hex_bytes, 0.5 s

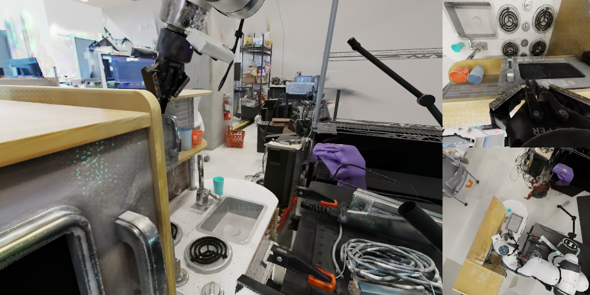R -141 68 517, -34 94 8, -42 -8 -90, 12. Camera 537, 0 30 95, 100 0 0

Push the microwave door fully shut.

8078027FE8017FF7F8DC7
